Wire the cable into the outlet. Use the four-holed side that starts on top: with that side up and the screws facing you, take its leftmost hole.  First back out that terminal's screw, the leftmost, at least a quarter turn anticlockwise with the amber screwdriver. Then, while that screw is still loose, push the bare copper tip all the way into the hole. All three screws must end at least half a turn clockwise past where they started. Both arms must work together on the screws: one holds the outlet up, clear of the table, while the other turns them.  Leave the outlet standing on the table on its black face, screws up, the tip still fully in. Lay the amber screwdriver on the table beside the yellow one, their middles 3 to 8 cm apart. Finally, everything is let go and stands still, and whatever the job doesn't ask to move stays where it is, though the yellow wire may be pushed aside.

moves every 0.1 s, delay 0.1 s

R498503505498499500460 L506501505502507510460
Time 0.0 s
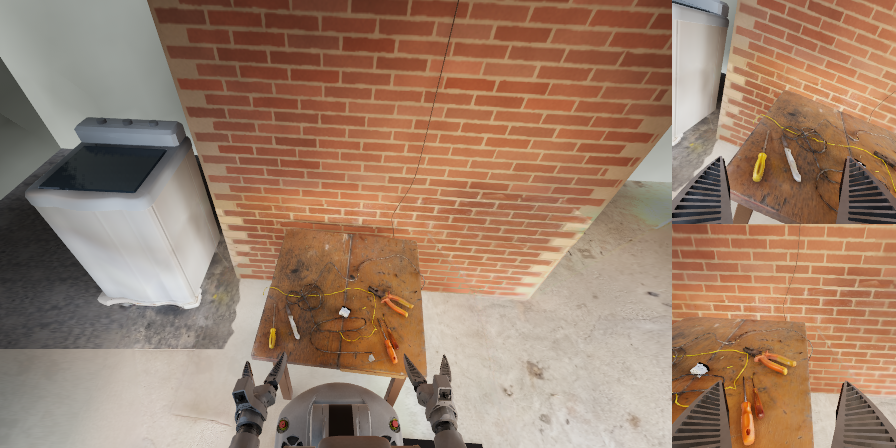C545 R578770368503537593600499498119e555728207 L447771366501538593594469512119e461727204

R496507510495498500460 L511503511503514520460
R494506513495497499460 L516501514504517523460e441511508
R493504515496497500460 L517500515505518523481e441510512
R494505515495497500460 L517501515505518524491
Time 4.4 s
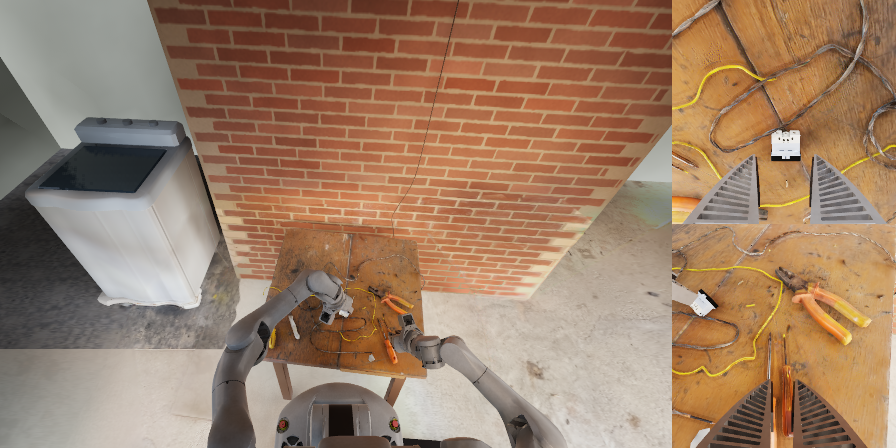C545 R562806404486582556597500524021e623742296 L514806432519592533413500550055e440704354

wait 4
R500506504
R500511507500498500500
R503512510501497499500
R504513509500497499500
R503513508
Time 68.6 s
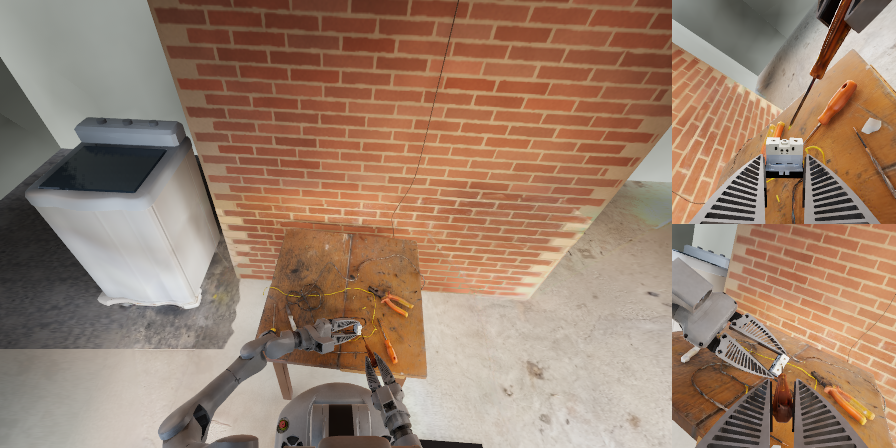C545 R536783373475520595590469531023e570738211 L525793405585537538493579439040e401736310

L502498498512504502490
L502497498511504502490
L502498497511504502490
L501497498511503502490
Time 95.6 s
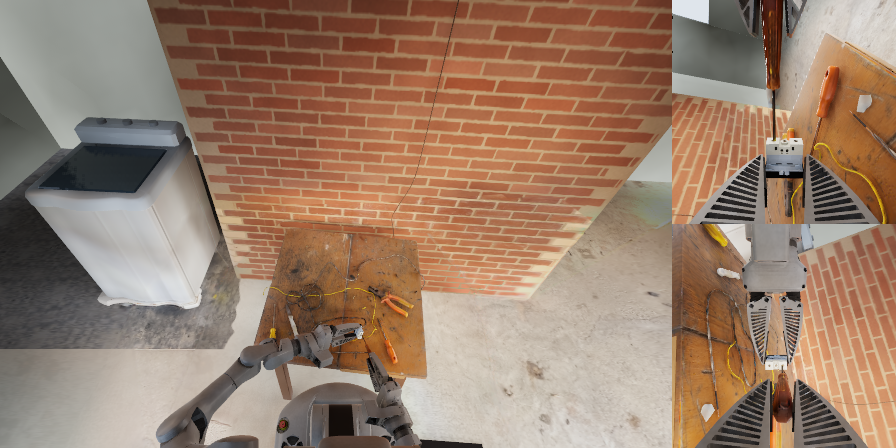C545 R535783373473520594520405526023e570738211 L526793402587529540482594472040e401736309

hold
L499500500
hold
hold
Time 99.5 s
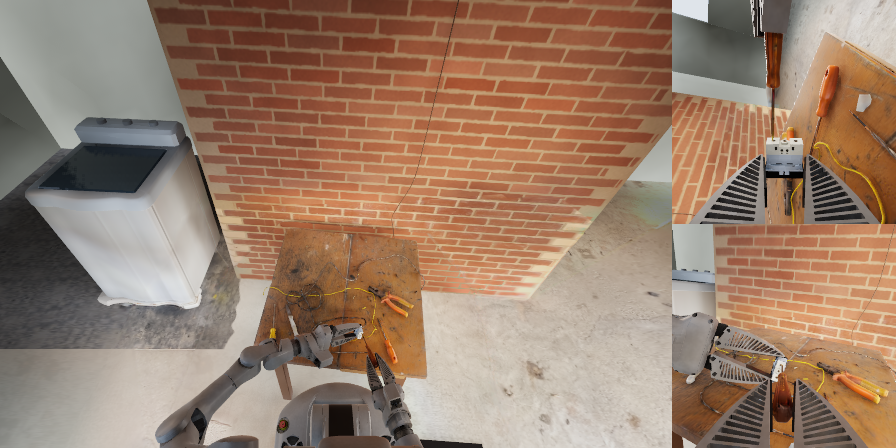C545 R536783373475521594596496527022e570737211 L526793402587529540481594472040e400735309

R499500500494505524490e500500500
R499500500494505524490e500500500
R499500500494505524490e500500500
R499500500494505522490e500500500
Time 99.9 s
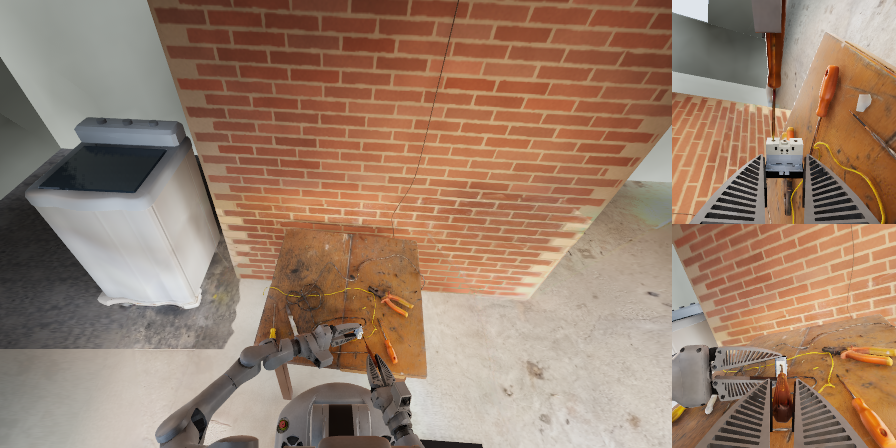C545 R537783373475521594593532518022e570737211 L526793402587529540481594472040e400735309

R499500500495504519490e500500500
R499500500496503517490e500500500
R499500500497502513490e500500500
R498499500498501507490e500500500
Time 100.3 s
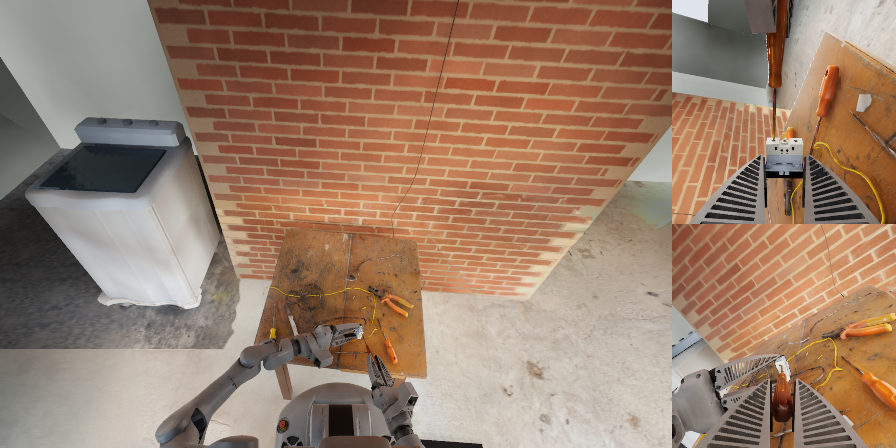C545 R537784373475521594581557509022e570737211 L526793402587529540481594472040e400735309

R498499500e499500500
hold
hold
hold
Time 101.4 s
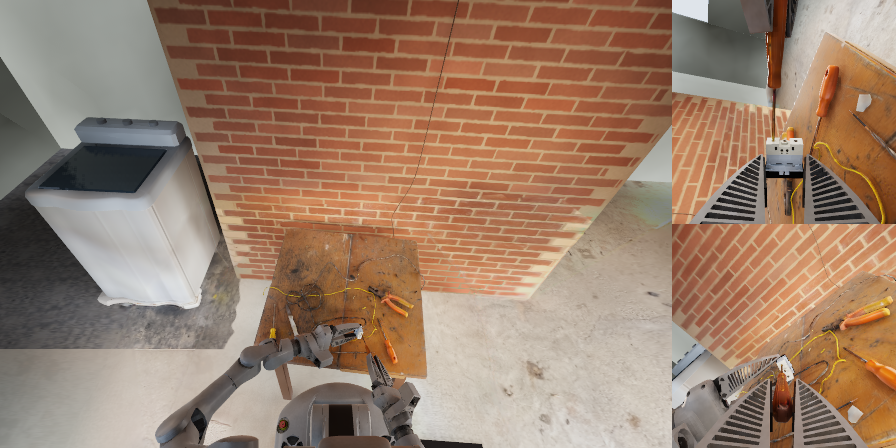C545 R536783373474521594572569504023e570737211 L526793402587529540481594472040e400735309

R501501500494505521490e500500500
R501501500494505523490e500500500
R501502500493506524490e501500500
R502503500493506524490e501500500
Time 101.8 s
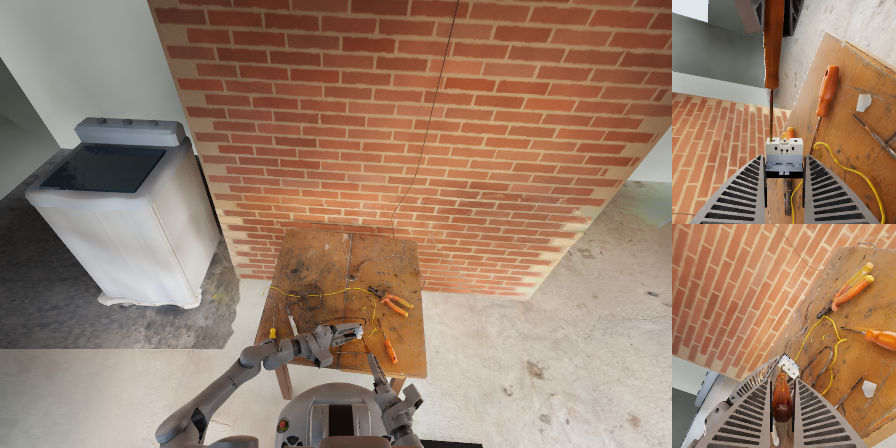C545 R536783372474521594545589493023e570737211 L526793402587529540481594472040e400735309

R501502500493506523490e501500500
R501502500494505521490e500500500
R501503500494504519490e500500500
R501503500495504516490e500500500
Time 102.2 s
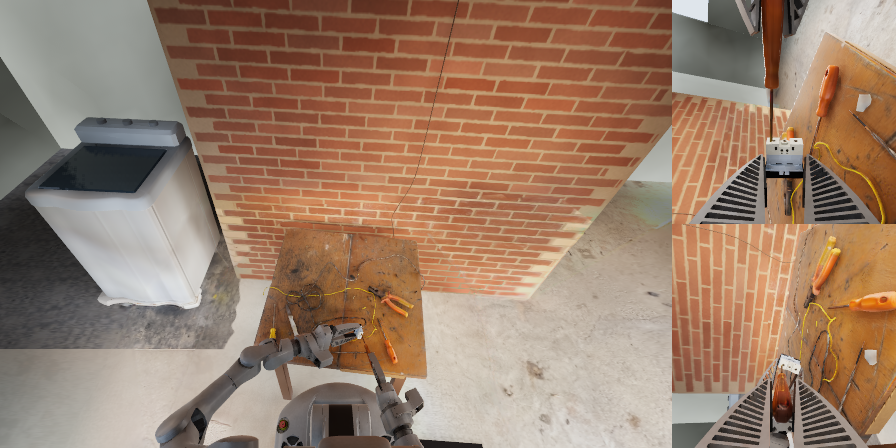C545 R536783372474521594512597481023e570737211 L526793402587529540481594472040e400735309

R501503500496503512490e500500500
R501502500498502507490e501500500
R501502500e501500500
R501503500
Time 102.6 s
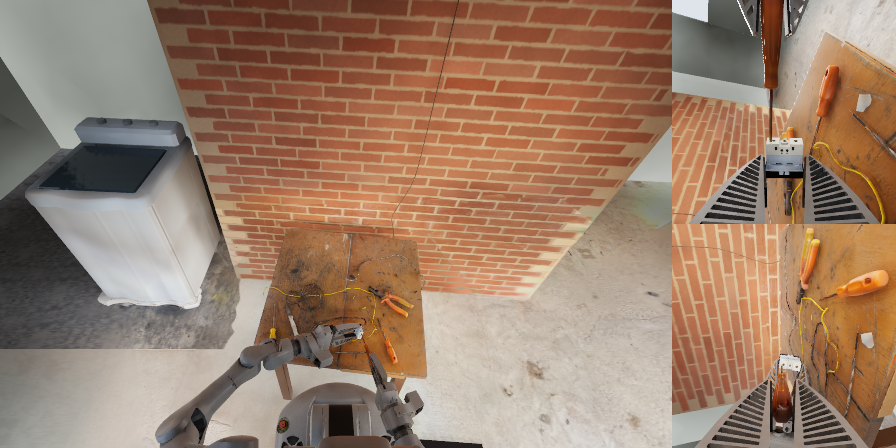C545 R536783372473521594497597477023e570737211 L526793402587529540481594472040e400735309

R501502500
R501502500
R501502500
R501502500
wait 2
R500501500500499497490e500500500
R500501500502498490490e500500500
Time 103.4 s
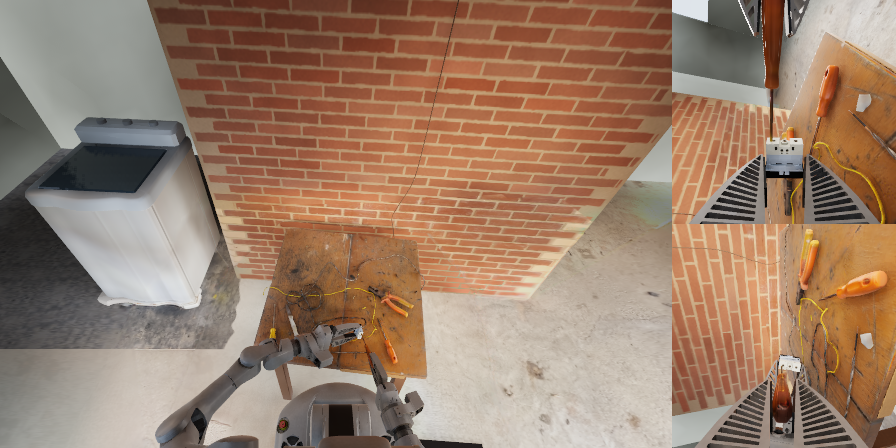C545 R536784372474521594497597477022e570737211 L526793402587529540481594472040e400735309

R501500500505496480490e500500500
R501500500506494475490e500500500
R501500500507494475490e500500500
R501500500506495478490e500500500
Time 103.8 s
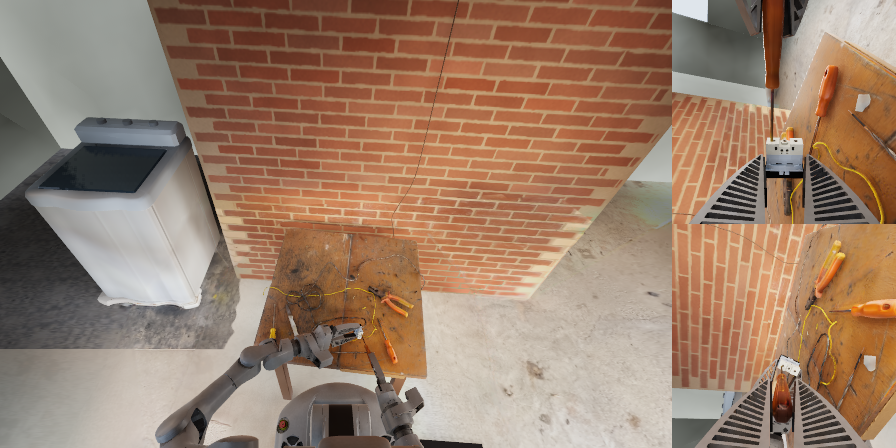C545 R536784373474522594526595485022e570737211 L526793402587529540481594472040e400735309

R500500500504497486490e499500500
R500500500501499494490e499500500
hold
R499497500
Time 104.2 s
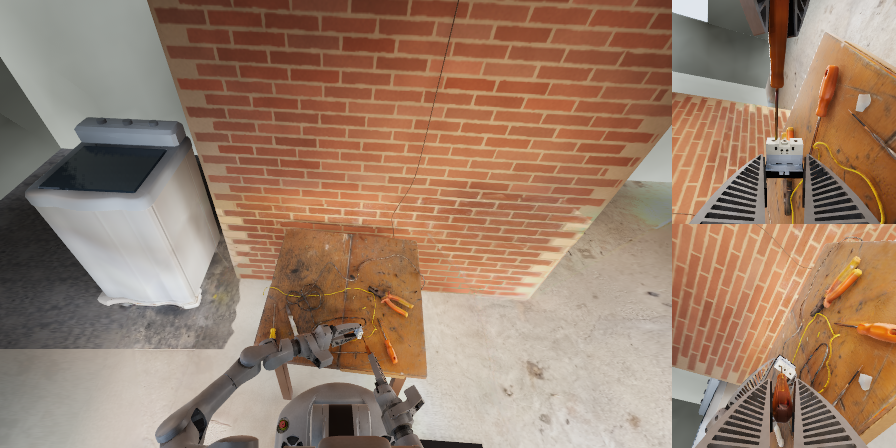C545 R537784372475522594542590490022e570737211 L526793402587529540481594472040e400735309

R498497500
R498498500
hold
hold
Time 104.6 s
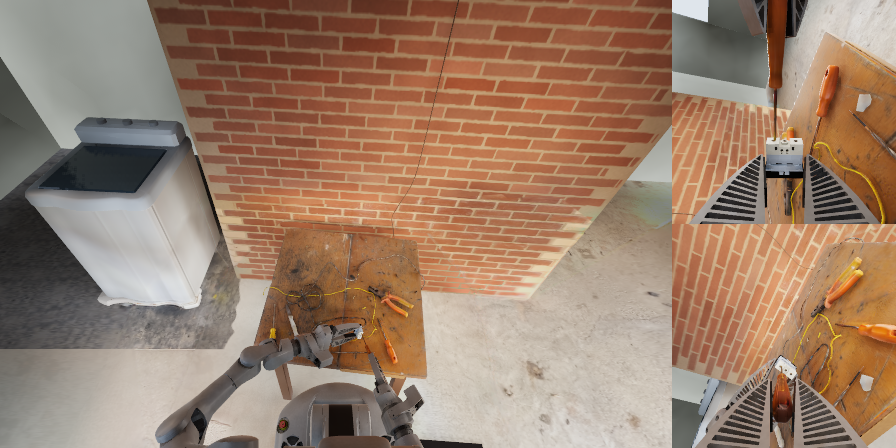C545 R537784373475522594542590490022e570737211 L526793402587529541481594472040e400735309

hold
R499500500500500502490e501500500
R500500500499501506490e501500500
R500501500497502512490e500500500
R500501500495504517490e500500500
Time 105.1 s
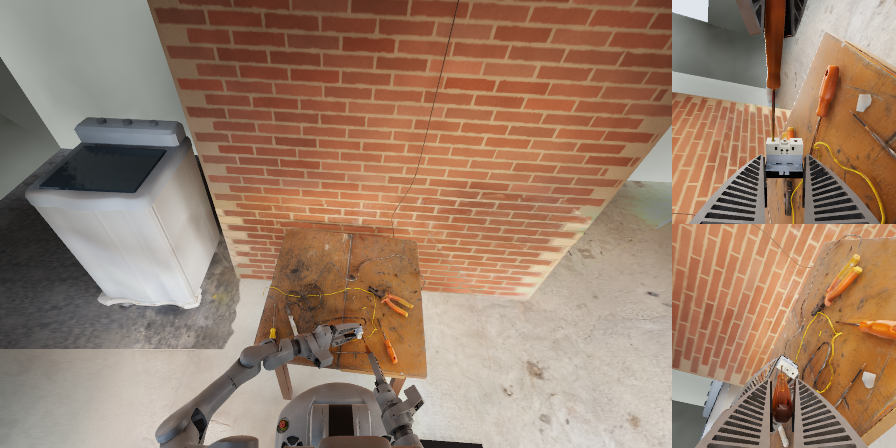C545 R536784373474522594537592489022e570737211 L526793402587529541481594472040e400735309

R500502500494505520490e500500500
R500502499494505522490e501500500
R501502499494505523490e501500500
R501502500494505523490e500500500
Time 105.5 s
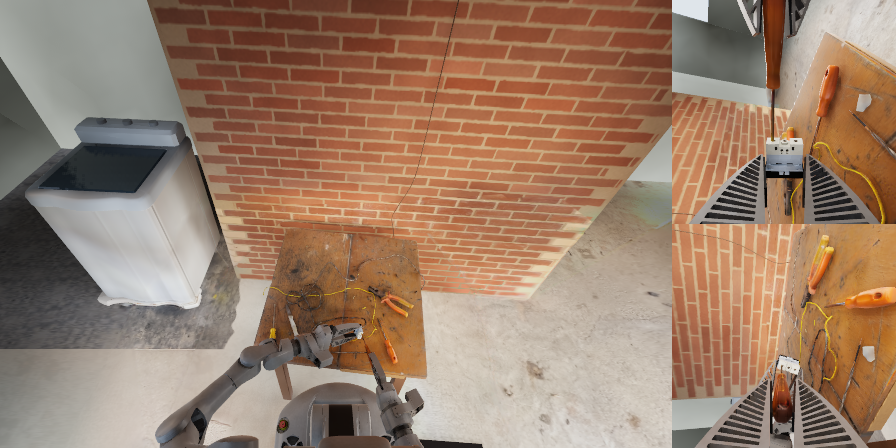C545 R536784373474522594506598479022e570737211 L526793402587529541481594472040e400735309

R501502500494505521490e500500500
R501502500495504517490e500500500
R501502500496503513490e501500500
R501502500497502508490e501500500
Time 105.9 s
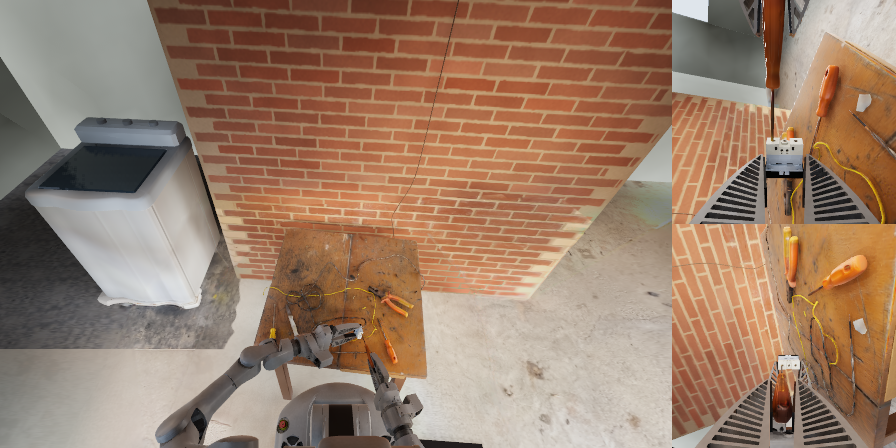C545 R536784372474522594478593472022e570737211 L526793402587529540481594472040e400735309

R501501500499501504490e500500500
hold
hold
hold
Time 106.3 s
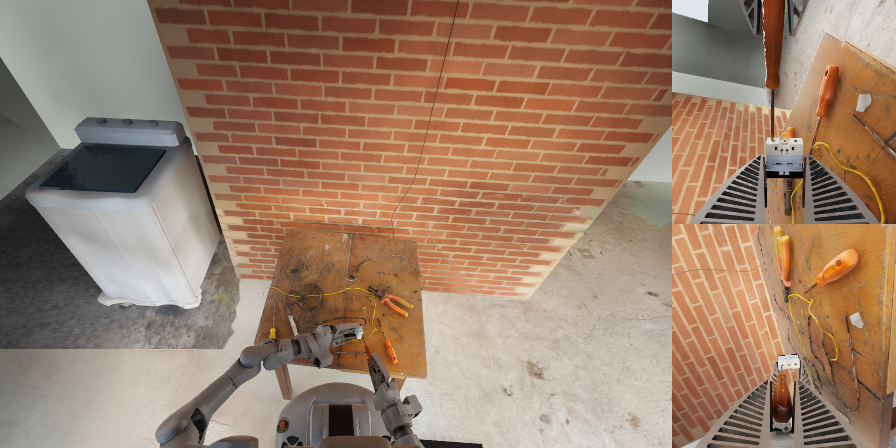C545 R536784372474522594473592471022e570737211 L526793402587529540481594472040e400735309

hold
hold
hold
hold
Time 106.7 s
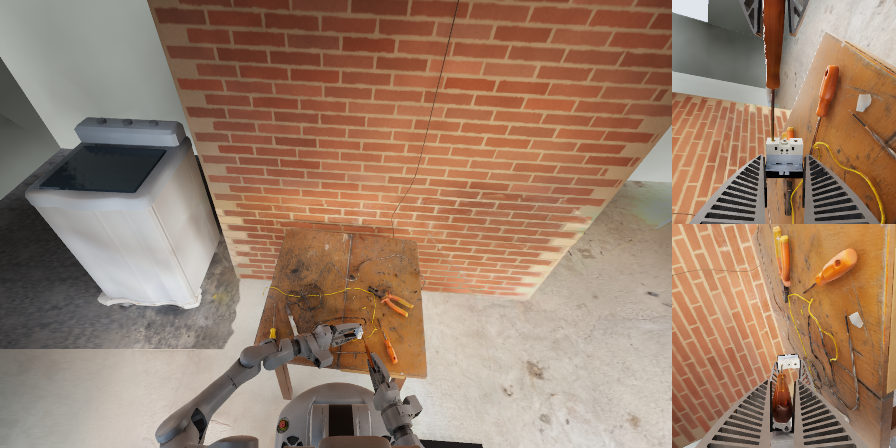C545 R536784372474522594472592471022e570737211 L526793402587529540481594472040e400735309

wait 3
R501500500499500501490e500500500
R500500500498501505490e500500500
R500501500497503511490e500500500
R499501500496504517490e500500500
R499501500495505520490e500500500
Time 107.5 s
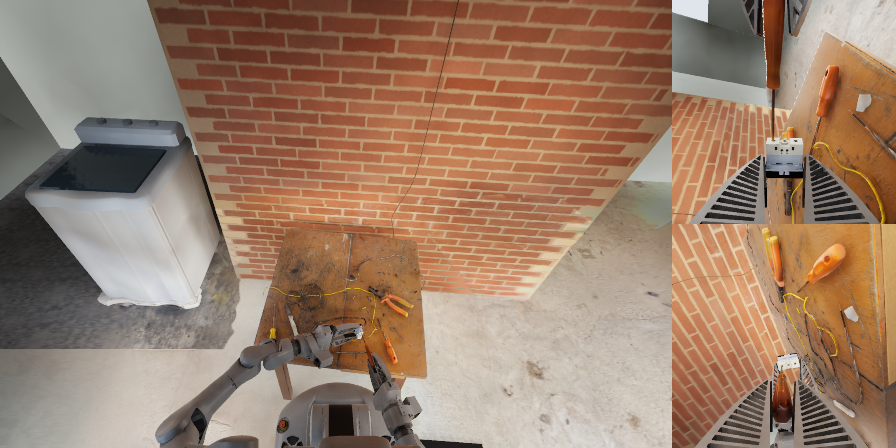C545 R536784372474522594461587469022e570737211 L526793402587529540481594472040e400735309

R498500500494505522490e500500500
R498500500494505523490e500500500
R498500500494504522490e501500500
R498500500494504520490e501500500
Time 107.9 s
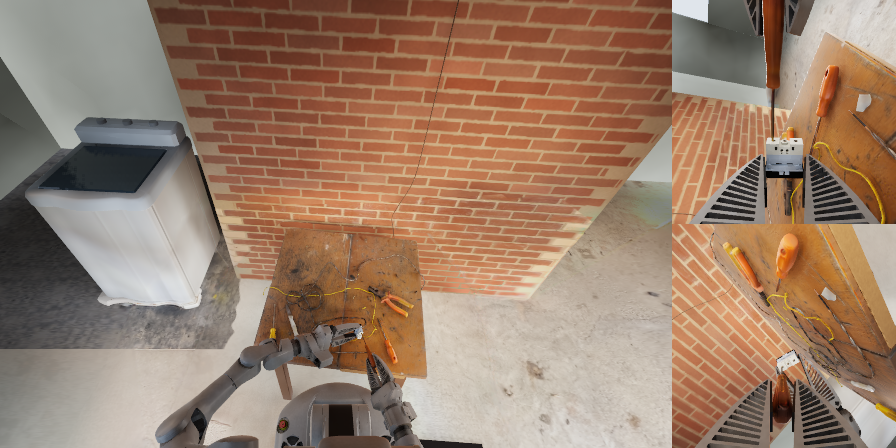C545 R536785372474522594433566466022e570737211 L526793402587529540481594472040e400735309

R498499500495503517490e500500500
R498499500496502513490e500500500
R498499500498501508490e500500500
R498499500500501503490e500500500
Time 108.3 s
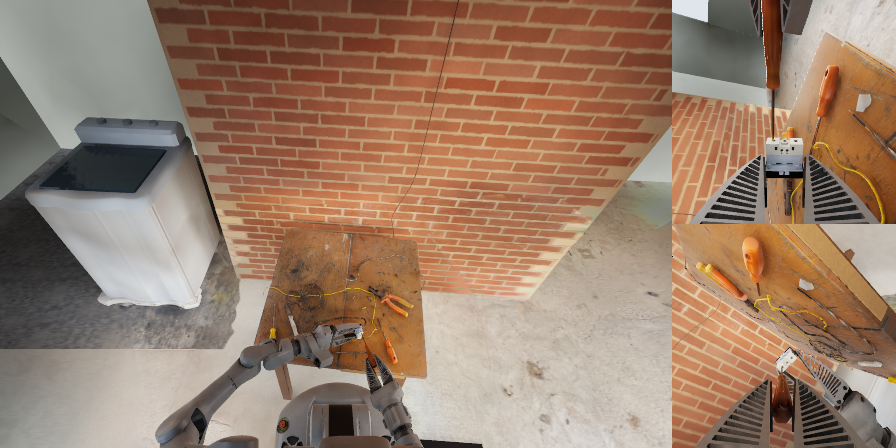C545 R536785372473522594419547466022e570738211 L526793402587529540481594472040e400735309

hold
R497499499
R497499500
R497499500
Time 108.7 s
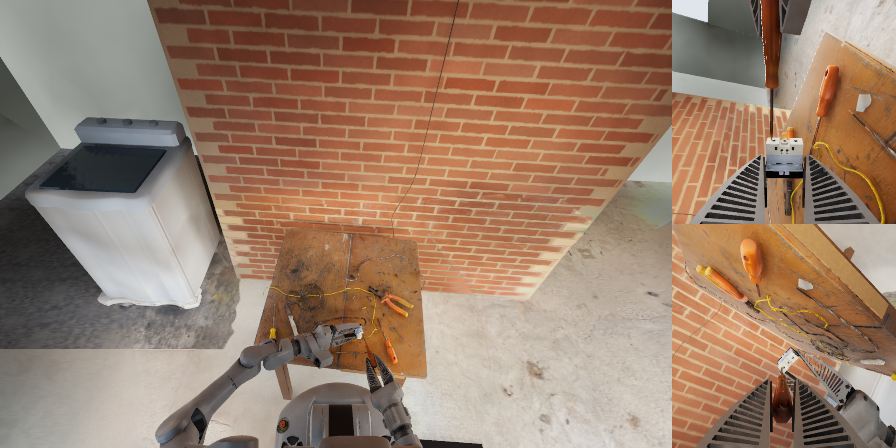C545 R536785372474522594417546467022e570737211 L526793402587529540481594472040e400735309

R498499499
R498500499
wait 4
L500501501
L499501503
L499501504
L500500503
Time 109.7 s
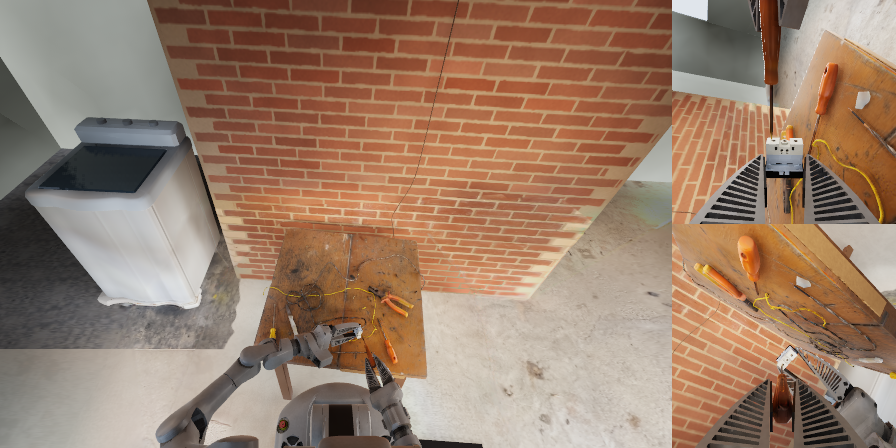C545 R535784372473521594418545466022e570737211 L525793403586529541481594472040e401736309

L501500501495500498490
L501500499490498497490
L500502498489498498490
L499503500489497498490
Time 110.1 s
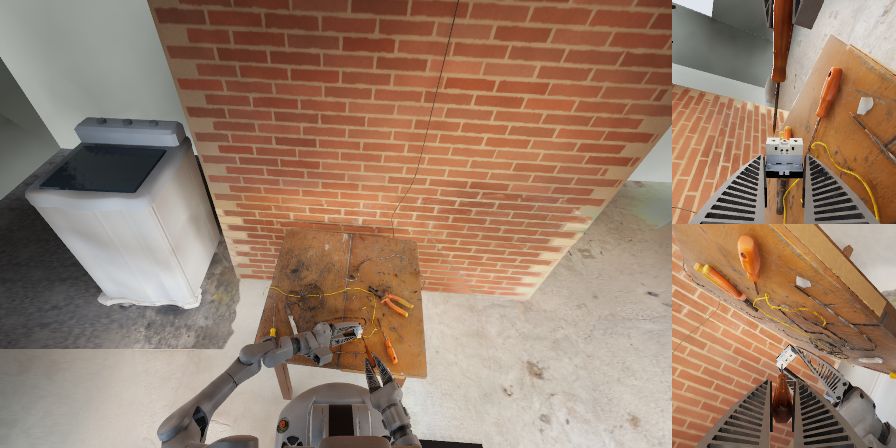C545 R535784372473521594418546466022e570737211 L525794403587531539484592463040e401736310

L498503501489497498490
L499502501489497498490
L499502501489497498490
L499501501490497498490
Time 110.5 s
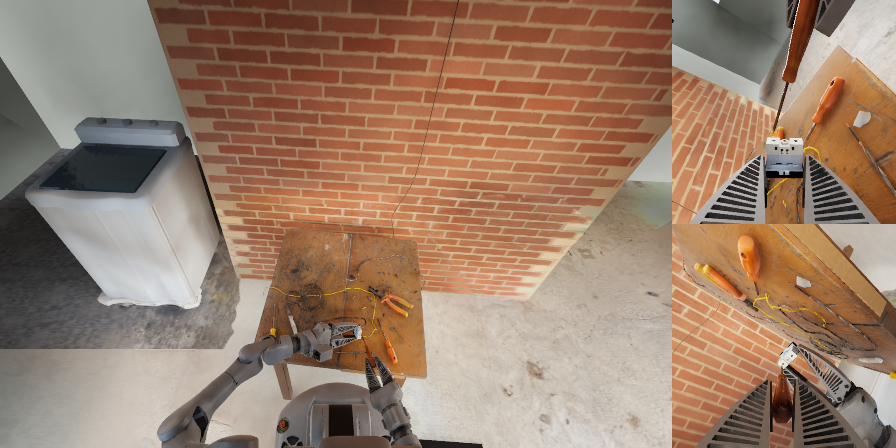C545 R535784372473521594418546466022e570737211 L525795402586534537489584447040e401736310

L499501502490497498490
L500502501489497498490
L500501502494498499490
L500499502
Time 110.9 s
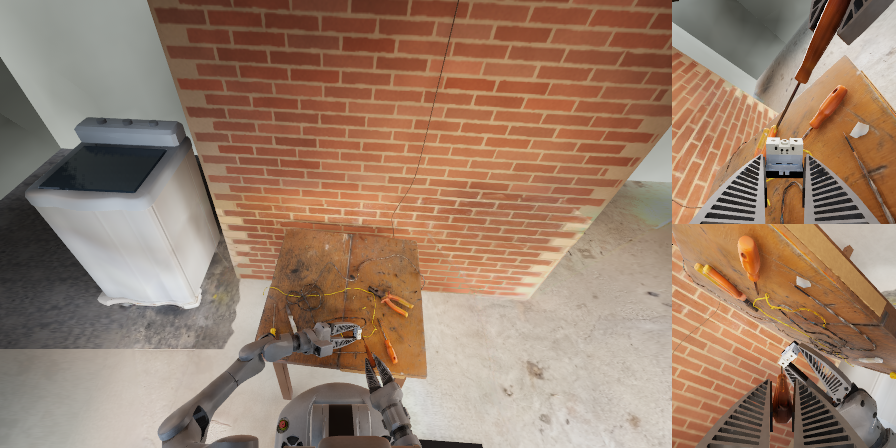C545 R535784372473521594418546466022e570737211 L525796402586537535494576435040e401736310

hold
hold
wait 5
L495502512
L490504523
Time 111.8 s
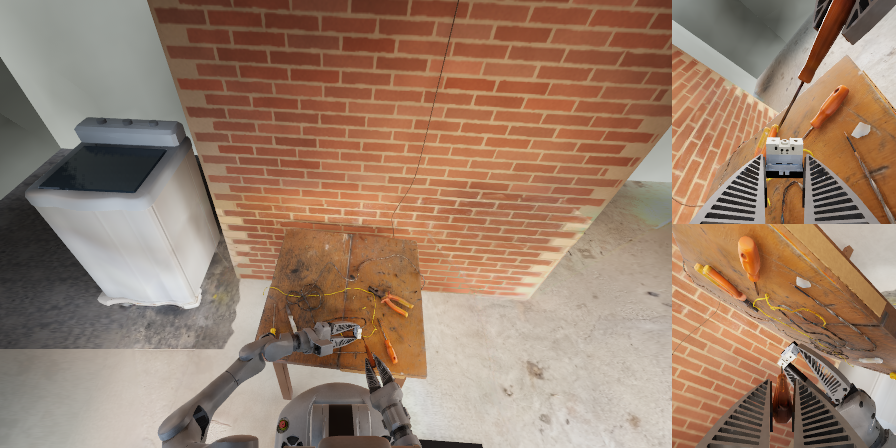C545 R535784372473521594418546466022e570737211 L524796403586537536494576435040e401735310

L482500517
L475496509
R503504502502498486490 L470496505
R505509504505497472490 L469496504
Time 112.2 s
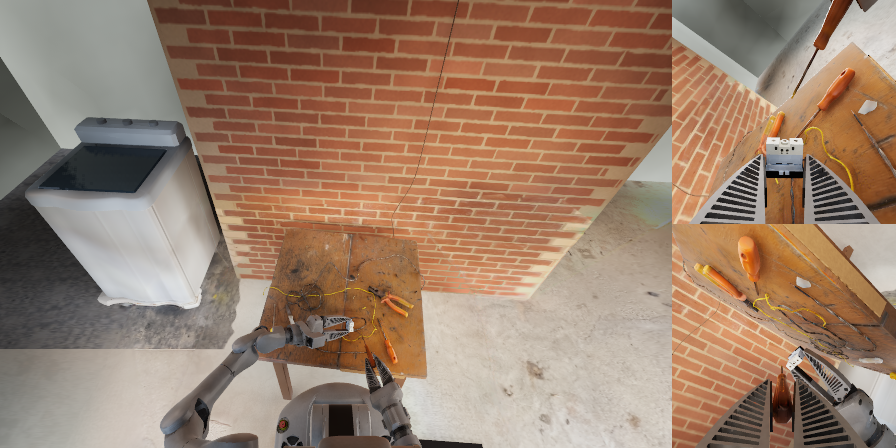C545 R536785372474522594420549466022e571738211 L516796409586537536495576435040e402734313

R505508506506496468490 L469496504
R506509506506496468490 L468496504
R506509506506497468490 L469495504
R506509506506497468490 L469496504e496496497
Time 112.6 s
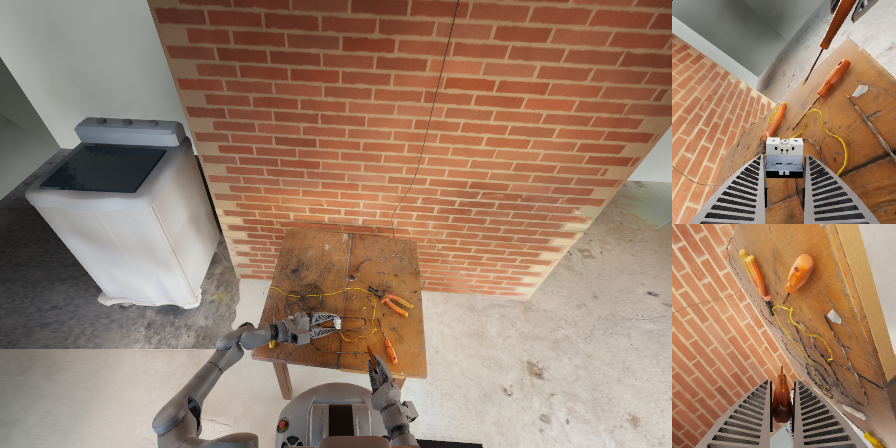C545 R538789374480525595454583468022e574740213 L504794411586537536495576435040e399730312

R507509507507497468490 L481497502e498499497
R506511506506496467490 L496502497
R506511506506496467490 L502503496
R506511506506497468490 L501503496
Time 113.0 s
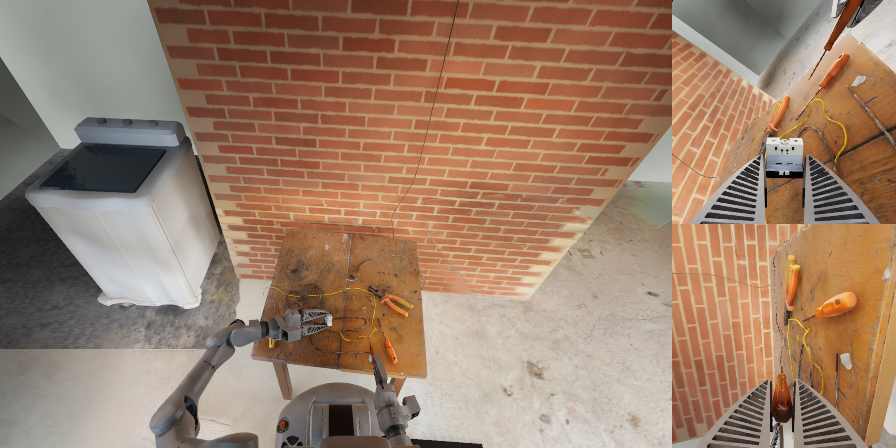C545 R541794375487523596501597477022e575743216 L497792413586537536495576435040e398729312

R506511506506497468490 L501502496
R507511506506497468490 L501502496
R507512506506497468490 L501502497
R507512506506497468490 L501501498
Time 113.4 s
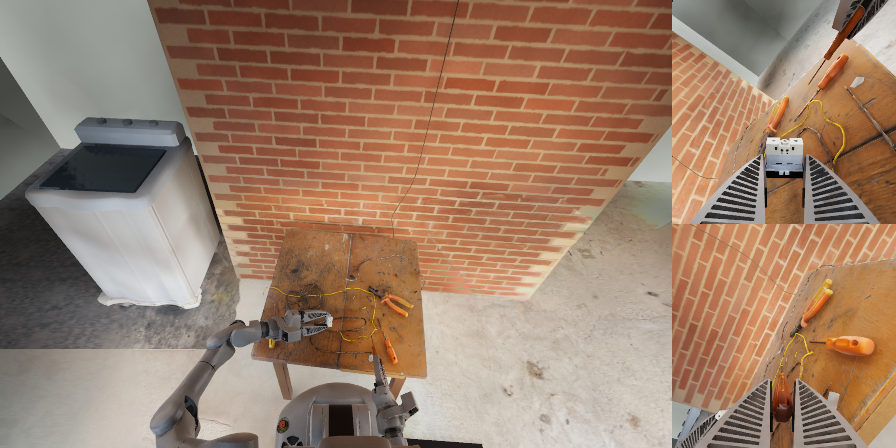C545 R543798377492519598549586488022e574747220 L497793412586537536495576435040e398729312

R507511507506498468490
R507511507506498468490
R507512507506497468490
R510513508506498467490
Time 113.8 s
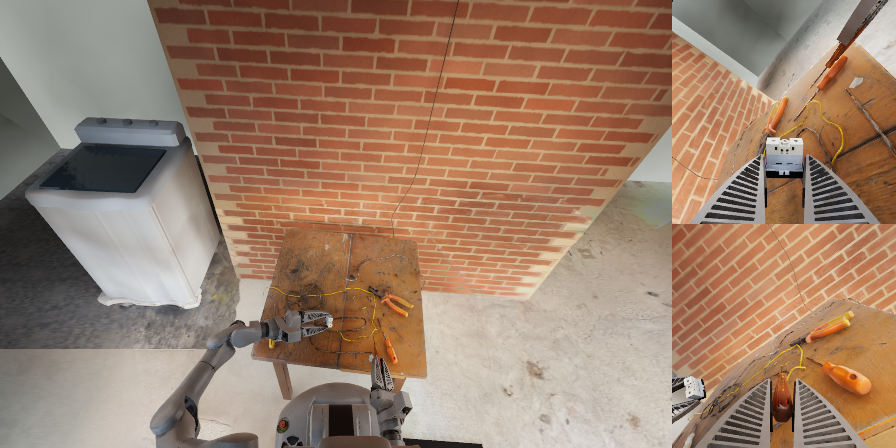C545 R545803379494512599584554498022e573751225 L497793412586537536495576435040e398729312

R510514509506498467490
R510515510506498468490
R509522514505499477490
R507527518503499485490
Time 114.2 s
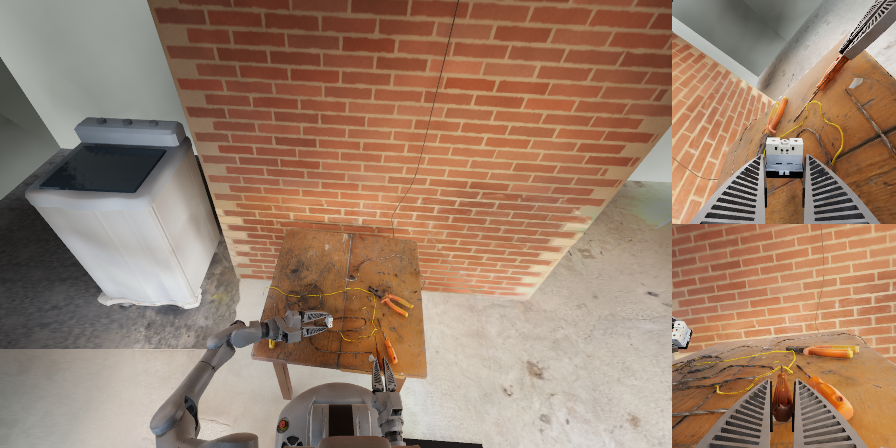C545 R547810381494506600599510506022e572756231 L497793412586537535494576435040e398729312

R505514515502500493490
R504501508
R502497503
R502498502
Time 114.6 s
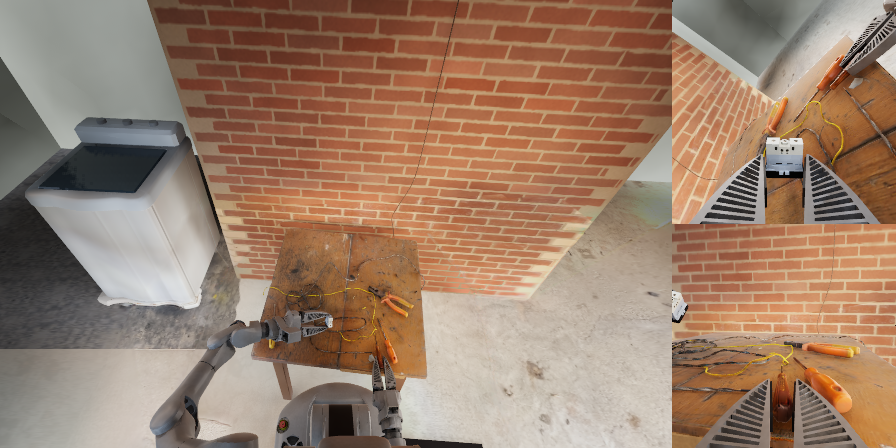C545 R548815385493505600600500507022e571760238 L497793412586537535494576435040e398729312

R502499502
R502499502
R502499502
R501499501
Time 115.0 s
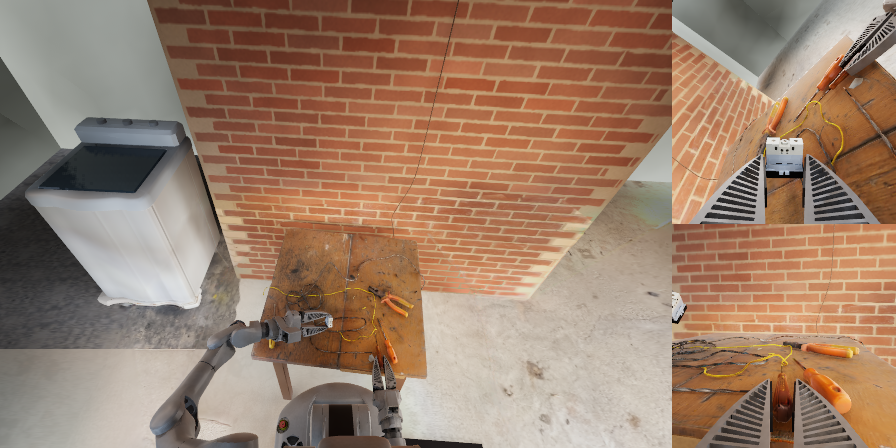C545 R548815385494505600600500506022e571760238 L497793412586537536494576435040e398729312

hold
R501502501
R501504501
R500503500
R500502500
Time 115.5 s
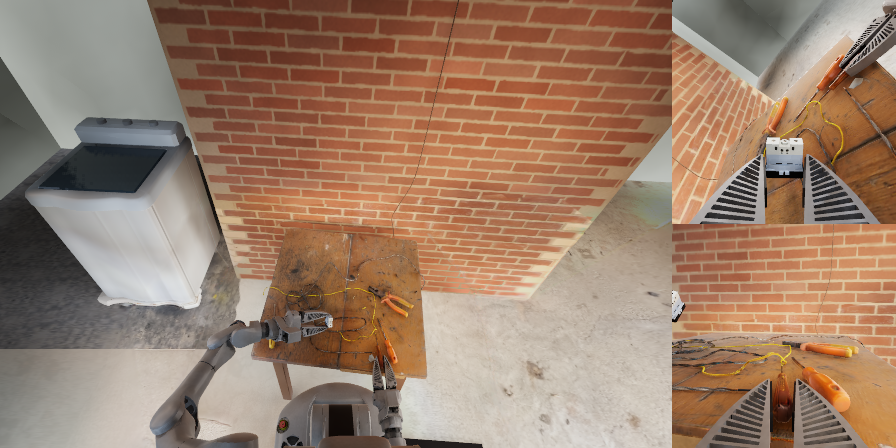C545 R549816385494504600600500506022e571761238 L497793412586537536494576435040e398729312

hold
hold
hold
hold
R499501500500500500514
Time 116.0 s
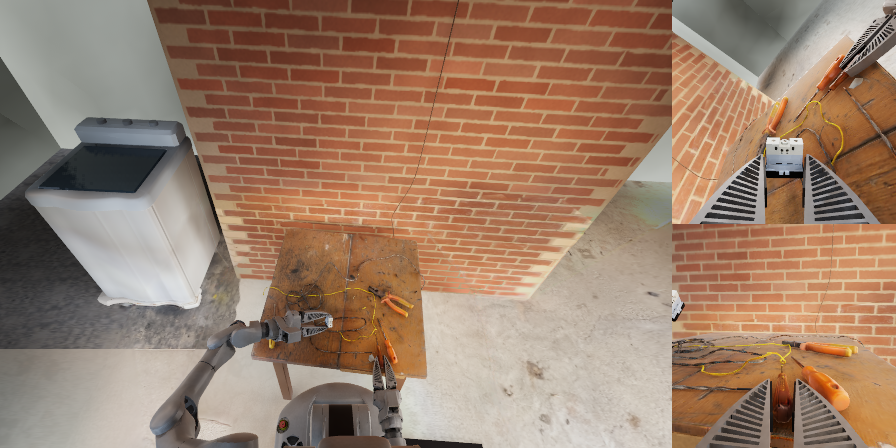C545 R549816385494504600600500506022e571761239 L497793412586537536494576435040e398729312

R499501500500500500510
R499500500500500500506
hold
hold
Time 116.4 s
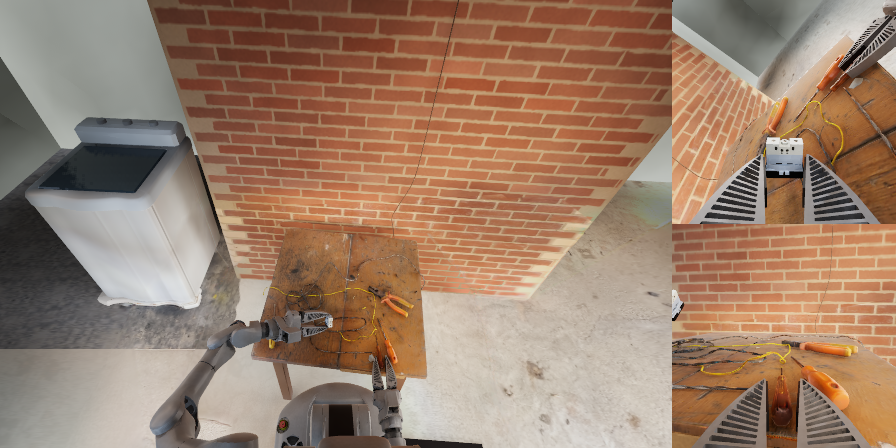C545 R549817385494504600600500506031e571761238 L497793412586537536494576435040e398729312

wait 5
R500484497495495495500
R499482496495494495500
R501476490491491493500
R500480493494484484500
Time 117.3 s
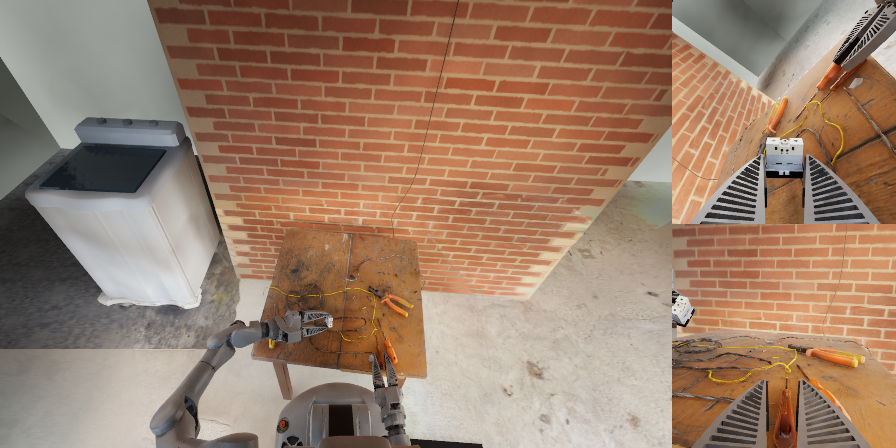C545 R548810385488509599599495512031e578757234 L497793412586537536494576435040e398729312

R496485494499477476500
R495494497502475473500
R495494499503475474500
R496496500503476474500
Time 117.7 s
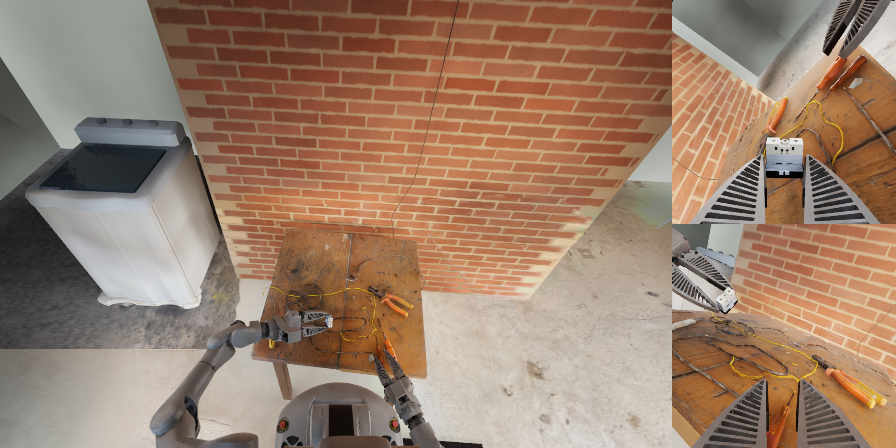C545 R547803384463518591584465541031e599749233 L497793412586537536494576435040e398729312

R496497501504476473500
R496497501504475473500
R497496502505475474500
R497496502506475474500
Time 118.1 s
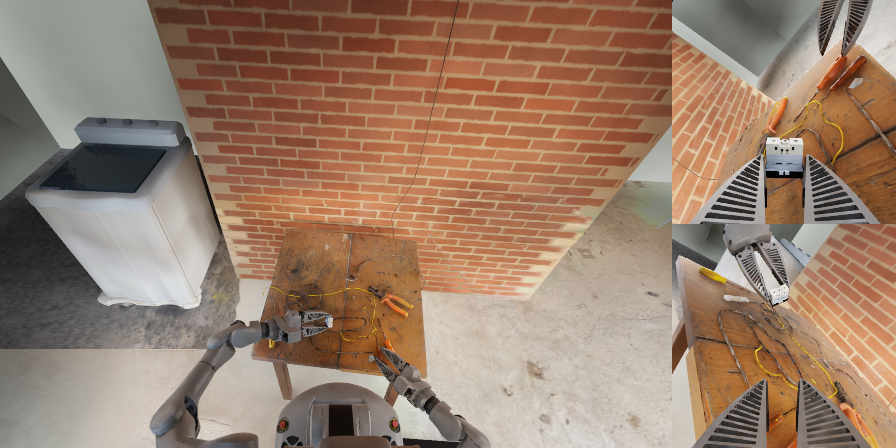C545 R545802384443531576547436561031e617741245 L497793412586537536494576435040e398729312

R496495503506475475500
R497495504506475475500
R498494505507474476500
R498494505508473477500
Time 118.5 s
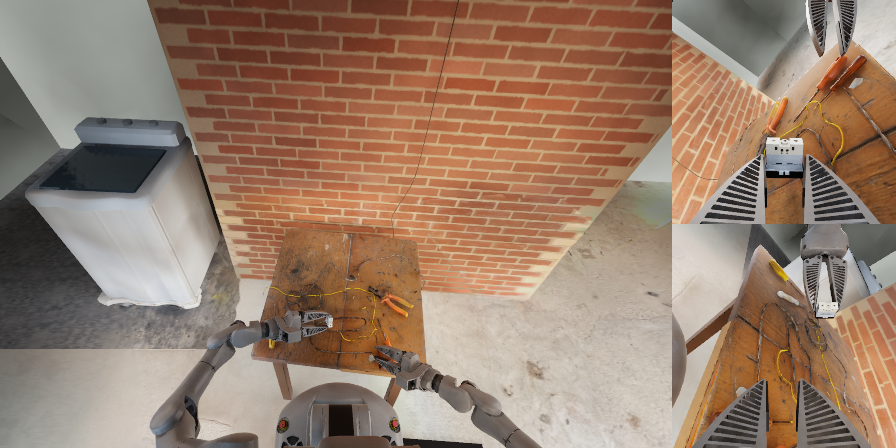C545 R543801384432547556498423563031e629733262 L497793412586537536494576435040e398729312

R499494506509473477500e506497544
R500491510510472478500e497509544
R497488512510473480500
R499484517512472481500
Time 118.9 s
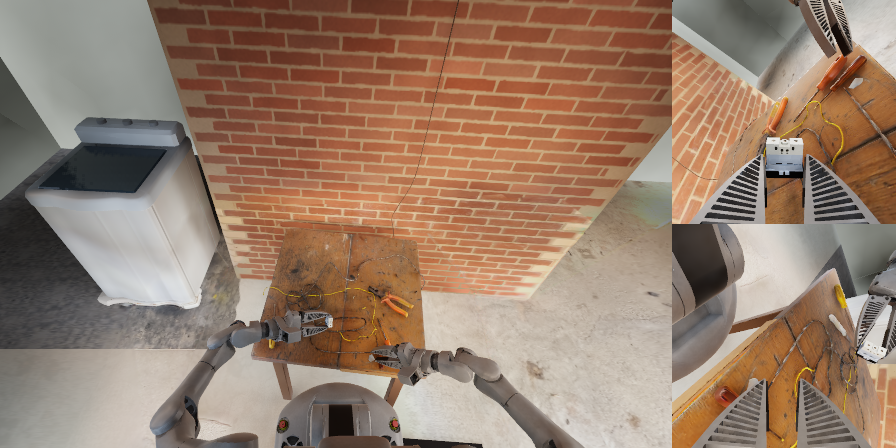C545 R542803382432565533451426545031e631732280 L497793412586537536494576435040e398729312

R499484517512471482500e482516556
R498484518512471484500e477516559
R494486516512470485500
R495488515511469485500
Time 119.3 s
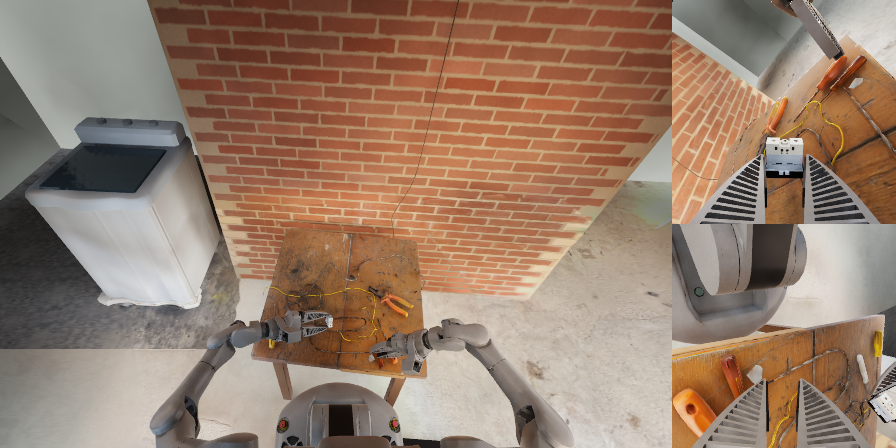C545 R541803384441579515421439508031e625736301 L497793412586537536494576435040e398729312

R495488515511469486500
R496489514511469487500
R495492511509468488500e493454552
R496489513509468489500e500437549
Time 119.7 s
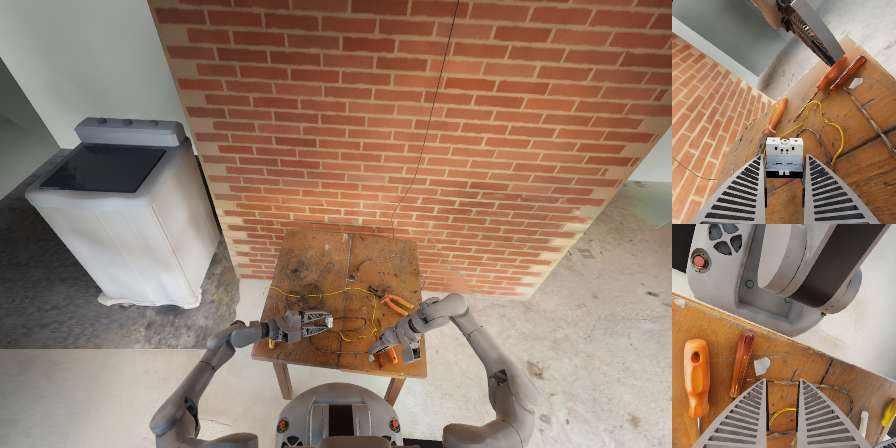C545 R539804384454589501417458464031e615733323 L497793412586537536494576435040e398729312

R501485519511466488500e496432547
R501484519512463487500e487440543
R497484518512461487500e480450538
R494487515511460487500e478454533
